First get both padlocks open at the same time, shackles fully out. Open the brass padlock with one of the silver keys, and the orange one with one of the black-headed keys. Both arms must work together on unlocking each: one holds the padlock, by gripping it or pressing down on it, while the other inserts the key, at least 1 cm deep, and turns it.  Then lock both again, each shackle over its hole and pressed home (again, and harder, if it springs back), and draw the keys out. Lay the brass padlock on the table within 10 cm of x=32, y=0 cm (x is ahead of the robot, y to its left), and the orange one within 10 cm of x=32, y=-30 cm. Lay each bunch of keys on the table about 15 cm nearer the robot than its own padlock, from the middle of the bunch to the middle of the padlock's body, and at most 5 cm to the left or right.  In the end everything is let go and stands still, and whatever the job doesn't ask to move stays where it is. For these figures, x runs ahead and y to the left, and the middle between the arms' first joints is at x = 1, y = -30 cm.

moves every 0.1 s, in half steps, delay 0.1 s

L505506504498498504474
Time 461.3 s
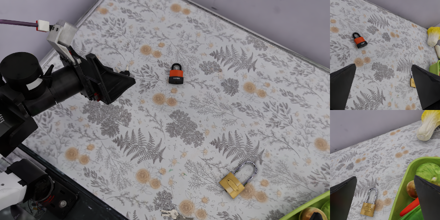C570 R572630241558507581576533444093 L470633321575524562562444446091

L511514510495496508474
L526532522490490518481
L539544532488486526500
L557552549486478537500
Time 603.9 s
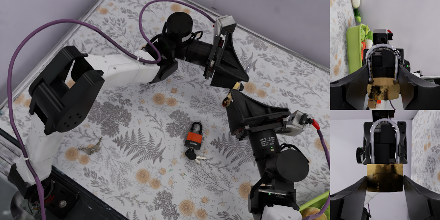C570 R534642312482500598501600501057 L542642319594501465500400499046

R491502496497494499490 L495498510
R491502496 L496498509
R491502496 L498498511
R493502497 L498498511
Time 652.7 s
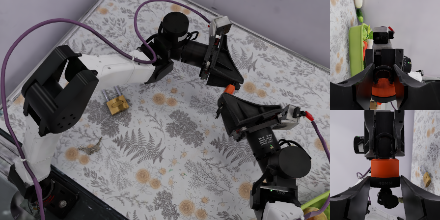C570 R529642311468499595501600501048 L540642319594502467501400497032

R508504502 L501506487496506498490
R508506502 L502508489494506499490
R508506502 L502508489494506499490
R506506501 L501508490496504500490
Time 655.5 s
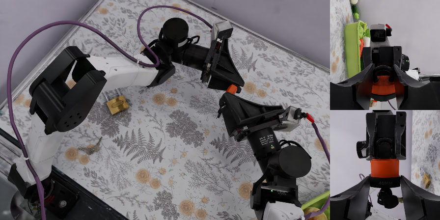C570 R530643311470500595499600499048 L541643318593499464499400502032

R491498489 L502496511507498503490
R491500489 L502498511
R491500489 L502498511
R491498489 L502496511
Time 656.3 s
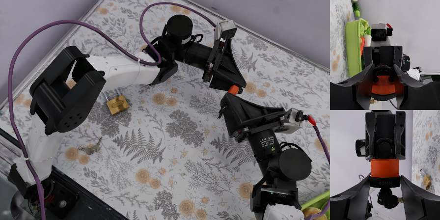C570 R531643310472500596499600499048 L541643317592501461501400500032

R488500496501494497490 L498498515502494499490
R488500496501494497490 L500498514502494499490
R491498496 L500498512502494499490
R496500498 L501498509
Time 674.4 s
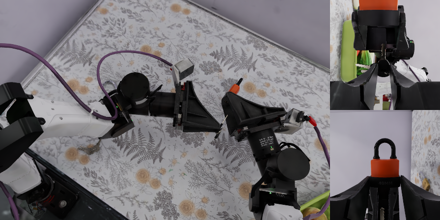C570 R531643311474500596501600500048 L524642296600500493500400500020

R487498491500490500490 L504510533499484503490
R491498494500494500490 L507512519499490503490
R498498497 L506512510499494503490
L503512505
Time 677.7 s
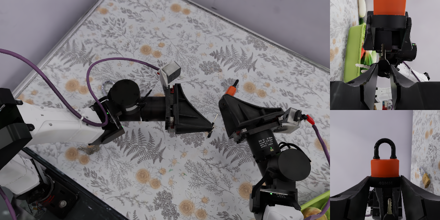C570 R529642310470500595501600500048 L517645293600505500505400500020

L447530465526496548490
L463554453529494564490
L475590447528492582490
L482612445529490593490
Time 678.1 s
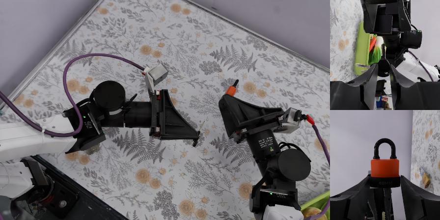C570 R529642310470500595501600500048 L511644285598521500521403486020

L478610455533486595490
L471602462537482595490
L463596464542482595490
L458592468543480593490
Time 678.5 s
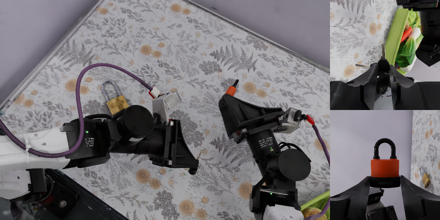C570 R529642310470500595501600500048 L511655272582556506555422471020

L456596471544478595490
L451600475545478597490
L447594477546478594490
L445588478547476591490
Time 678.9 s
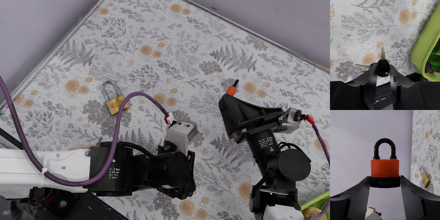C570 R529642310470500595501600500048 L509667261555581520580456459020

L444598491541476576490
L446608501535478563490
L447598522527480542490
L463576528521482525490
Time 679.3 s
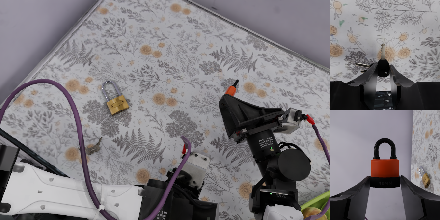C570 R529642310470500595501600500048 L504683255525591534590491458020

L481548529516486511490
L484540527513488506490
L486536526512490507490
L487528525512490507490
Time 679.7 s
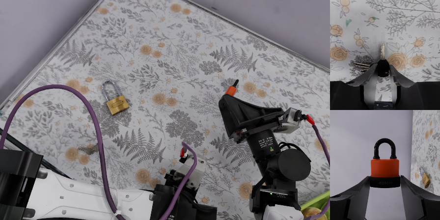C570 R529642310470500595501600500048 L504687256524590536591492459020

L488520522512490507490
L486518523512490507490
L485516524510490508490
L485516524511490510490
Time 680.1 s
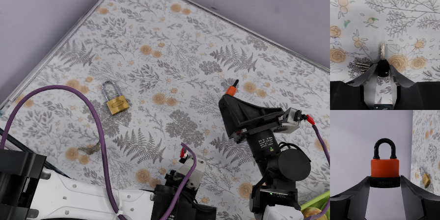C570 R529642310470500595501600500048 L504688257524590537591492460020

L484516520510492508490
L485510514507494507490
L485508510504496507490
L486508504503498508490
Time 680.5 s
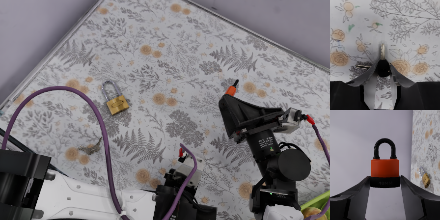C570 R529642310470500595501600500048 L504688259523588541592494462020

L488508500500500507490
L490506499
L493506497
L495504496
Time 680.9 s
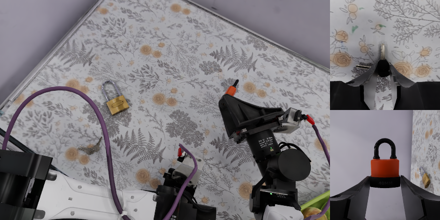C570 R529642310470500595501600500048 L503689259521588542593495463020

L498504497
L498504497
L498504497
L498502497
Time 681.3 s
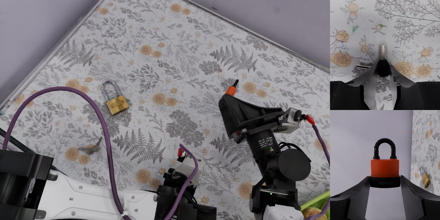C570 R529642310470500595501600500048 L503689259521588542593496463020

L498502497
L498502497
L498502497
L498502497
hold
R499506498497498495490 L499502498498500501517
R497510495492498488490 L500502500500500500517
R490526488483496470490 L500502500500500500516
R483538477474494455490
R479548471466490439490 L499486503
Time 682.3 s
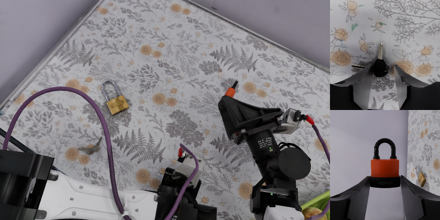C570 R529645309470508595509599495048 L503689259521589541593496463036

R478558466460490430490 L499470503
R477570467454488425490 L499436503
R482576469452490421490 L502400503
R487576465452490417490 L499370517504500491500
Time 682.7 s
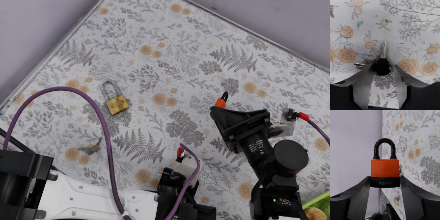C570 R523653303471536589543588478048 L500686258514590540593502463036

R491576460452492417490 L493352530505500485500
R496574457451492415490 L455362560508498483500
R500570455451492415490 L430374583511498484500
R504566455451494415490 L412396597514500484500
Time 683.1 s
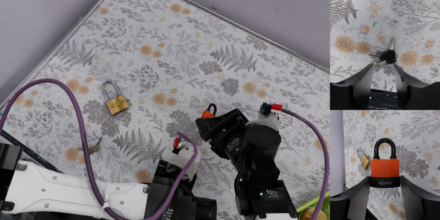C570 R519661299481559579569565468048 L495672264516590540593500464036

R509570454451494415490 L399416605516502488500
R513586454448496415490 L400428604517502489500
R517602449444496412490 L403430605519504488500
R524618452450498425490 L405428604521504489500
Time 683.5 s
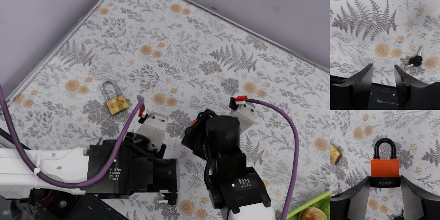C570 R514668294500574567588531465048 L477664279515589543595500468036

R528622458460500438490 L405430604521506489500
R536606470472504456490 L404432602521508492500
R538588481482506469490 L403436600521508492500
R535570485488506477490 L402438599520510494500
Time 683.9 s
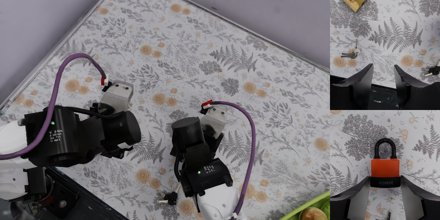C570 R513682291514581556593508465048 L461657294515586548596499471036

R529560486491504482490 L402440596520512494500
R524548489490502485490 L405440596520514494500
R523538488491502487490 L409440596520516494500
R522532486491502487490 L415438597523518495500
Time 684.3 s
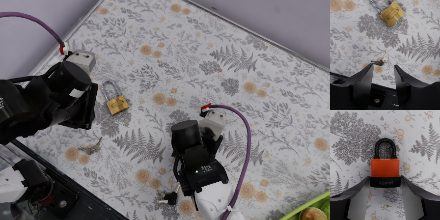C570 R514686291516581557593507464048 L442652308512586549597500476036

R523530483490502488490 L422430605528520492500
R523530483489502486524 L430418609534522490500
R523528483489502486524 L435408618538522490500
R520528483490502488523 L454416603538524492500
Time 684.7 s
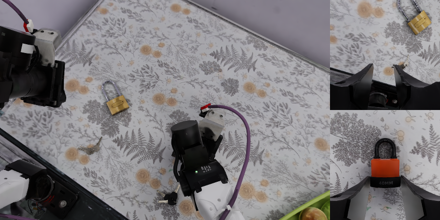C570 R515687291519580557593504464069 L424648320513587548597498478036

R515524483489502490500 L471424585537522495500
R511504484490502495500 L494434561536522496500
R506482484491500496500 L506438546534516497500
R504440488494500499500 L507440541534512497500
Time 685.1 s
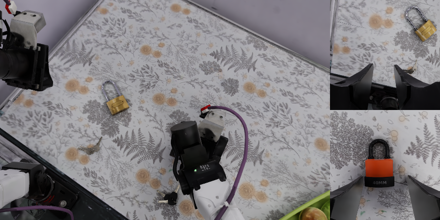C570 R517689289522581554593500463070 L421646325518586549596496471036

R500402496 L507442541532506498500
R513366494506500501500 L504442540532504498500
R528342489513500501500 L504442540532502498500
R563346465518500498500 L502446537531502499500
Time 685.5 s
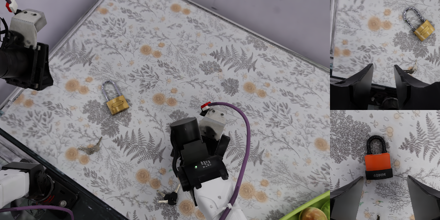C570 R518679288522582552593498464070 L422644326520584551595497469036

R592360451521502496500 L503460527523502499500
R612380438522502493500 L501474516516500499500
R618402425518500491500 L501488509509500499500
R613412425518496491500 L500498504
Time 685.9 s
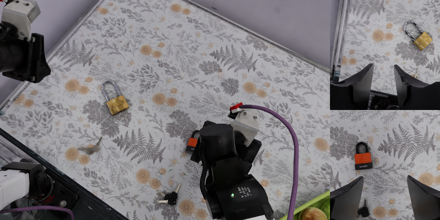C570 R534660281527575561592499461070 L422639330520577560595500468036

R608412428518494491500
R601412431520492494500 L501506497
R596412434522490493500 L501506497
R588418437520486494500 L500506496
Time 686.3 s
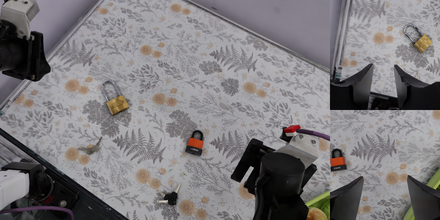C570 R553646271534566567590498457070 L422639330520577561595500468036

R582424438518484495500 L500506496
R556442454515484498500 L500506496
R531460466509482499500 L501506497
R500480486506480501500 L501506497
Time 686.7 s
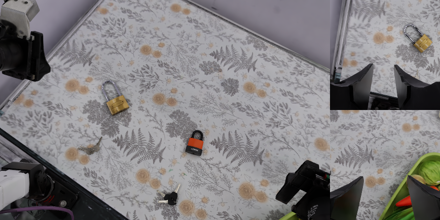C570 R568636262538558572590497456070 L422639330520577561595500468036

R487492494503482505500 L501506497
R483492499503486505500 L501506497
R483492499506490506500 L501506497
R485490498505492504500 L501506497
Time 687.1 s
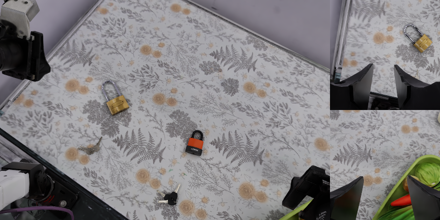C570 R568636262534559573592497460070 L422639330520577561595500468036

R485490498506492506500 L501506497
R487490499505494504500 L501506497
R492494498504496502500 L501506497
R496498498 L501506497
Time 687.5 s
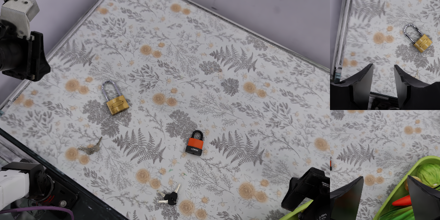C570 R567635261531557576593499463070 L422639330520577561595500468036

L501504497
hold
hold
hold
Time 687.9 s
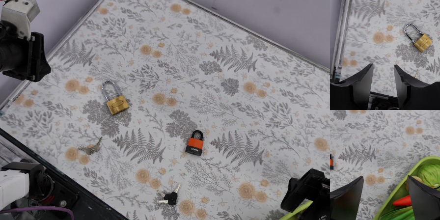C570 R566635261531557576593499463070 L422639330520577560595500468036

hold
hold
hold
hold
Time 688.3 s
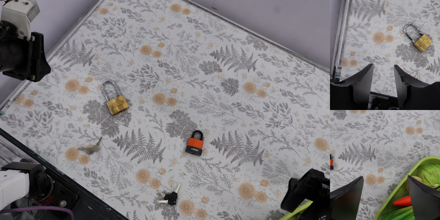C570 R566635261531558576593499463070 L422639330520577560595500468036

hold
hold
hold
hold
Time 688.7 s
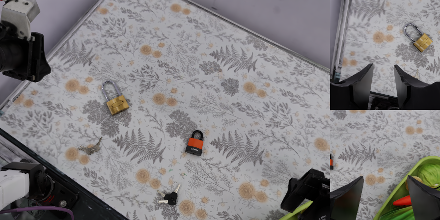C570 R566635261531558576593499463070 L422639330520577560595500468036

hold
hold
hold
hold
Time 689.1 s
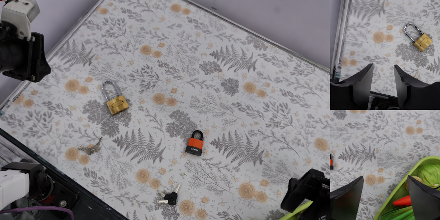C570 R566635261531558576593499463070 L422639330520577560595500468036

done
